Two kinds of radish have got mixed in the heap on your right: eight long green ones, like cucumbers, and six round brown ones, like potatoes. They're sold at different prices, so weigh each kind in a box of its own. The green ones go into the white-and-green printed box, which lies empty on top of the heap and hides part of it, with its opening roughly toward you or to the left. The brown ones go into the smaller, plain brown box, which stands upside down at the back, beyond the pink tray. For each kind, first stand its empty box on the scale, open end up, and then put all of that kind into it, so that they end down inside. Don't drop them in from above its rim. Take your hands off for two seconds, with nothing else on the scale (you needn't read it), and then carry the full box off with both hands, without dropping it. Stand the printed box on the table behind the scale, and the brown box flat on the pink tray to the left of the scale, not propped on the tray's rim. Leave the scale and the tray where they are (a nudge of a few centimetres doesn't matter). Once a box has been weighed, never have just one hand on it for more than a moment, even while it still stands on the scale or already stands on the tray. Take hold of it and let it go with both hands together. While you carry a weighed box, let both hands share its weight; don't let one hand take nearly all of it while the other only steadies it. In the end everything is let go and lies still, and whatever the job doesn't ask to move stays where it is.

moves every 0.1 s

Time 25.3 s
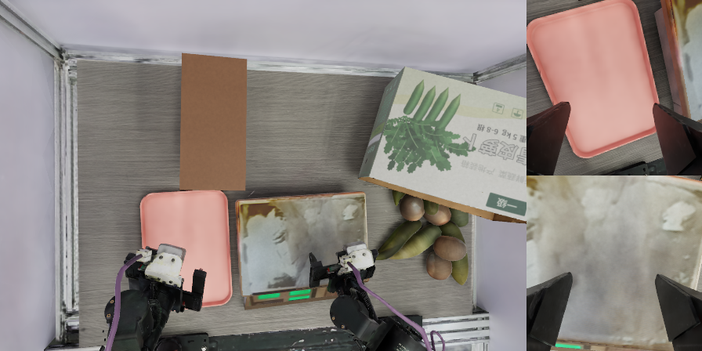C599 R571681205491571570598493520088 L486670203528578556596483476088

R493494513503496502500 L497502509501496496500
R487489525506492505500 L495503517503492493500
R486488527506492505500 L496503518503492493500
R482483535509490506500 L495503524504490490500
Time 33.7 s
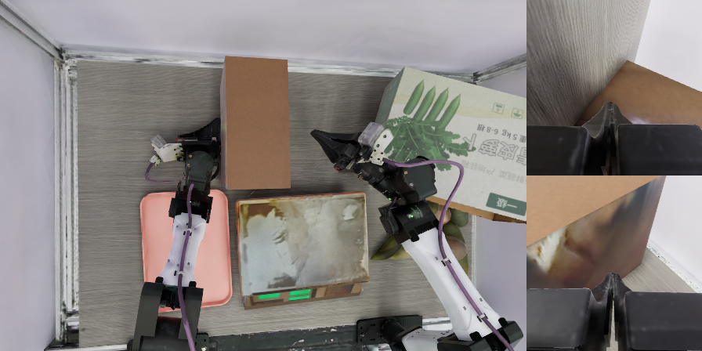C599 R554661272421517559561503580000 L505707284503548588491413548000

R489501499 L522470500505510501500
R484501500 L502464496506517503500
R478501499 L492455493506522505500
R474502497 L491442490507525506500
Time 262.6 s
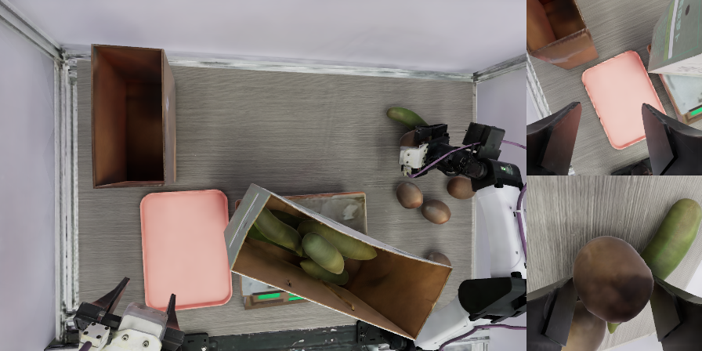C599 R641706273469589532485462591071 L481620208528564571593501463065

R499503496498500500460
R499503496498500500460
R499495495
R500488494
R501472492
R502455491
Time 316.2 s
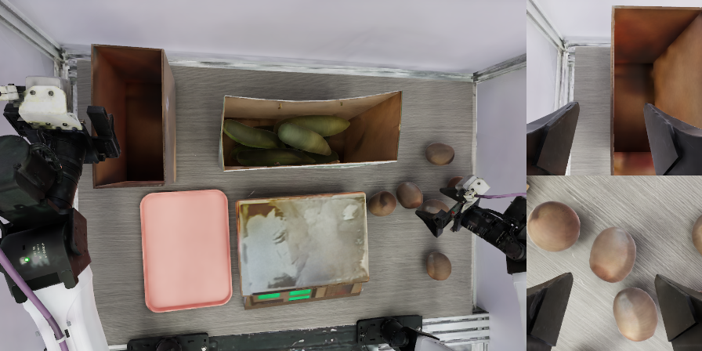C599 R641688233456576548577504564087 L450647275500554584600500501069

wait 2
R500502499
R501502499
R501502498
R501502498
R501502498
R501502499
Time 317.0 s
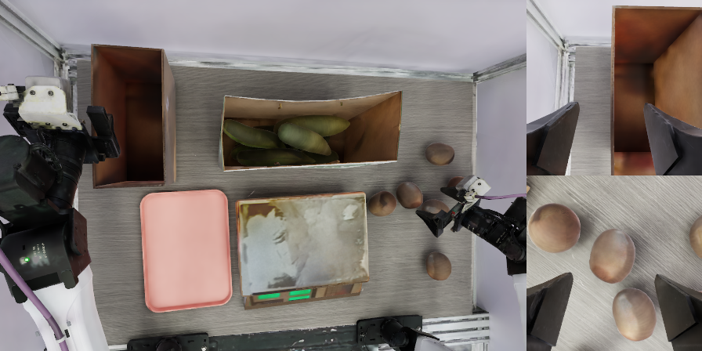C599 R641688233456576549577503564087 L450647275499554584600500501069

R500502499
R500502499
R500502499
hold
L500508507501500500493
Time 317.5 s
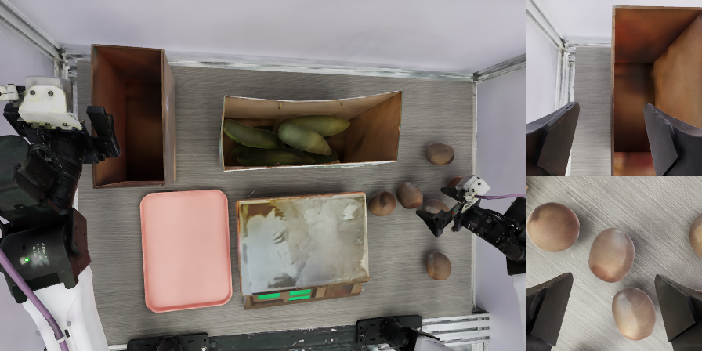C599 R641688233457576549577503564087 L450647275499554584600500501069

L500517514502500500493
L500527520502500501483
L499534524503500501487
L500533522502500500485
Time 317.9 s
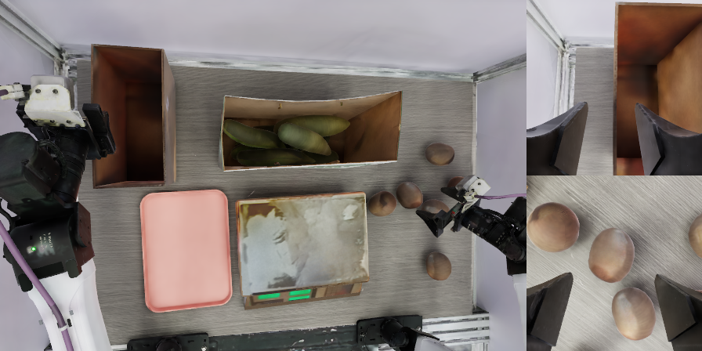C599 R641688233457576549577503564087 L449652277498554584600501502050

L501533519500500500493
L502524514500500499486
L502516511500500499490
L502511509500500499493
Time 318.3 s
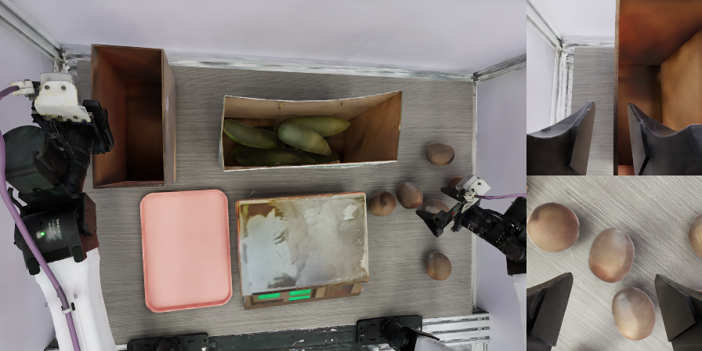C599 R641688233457576549577503564087 L449657279498554584600501502035

L502510508
L503510508
L503511508
L502510507500500499491
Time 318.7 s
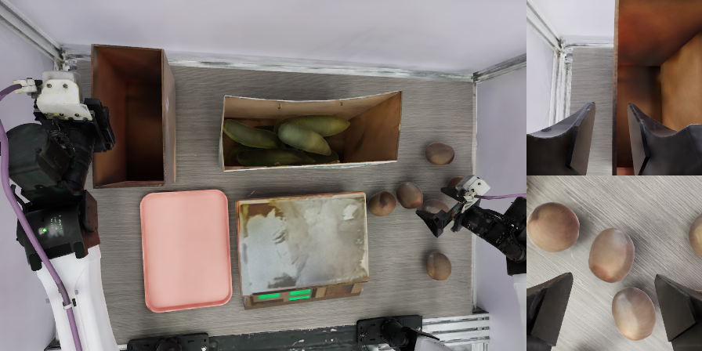C599 R641688233457576549577503564087 L449658280499554584600500501034

L502506505500500500491
L500500502501500500493
L500498501
hold
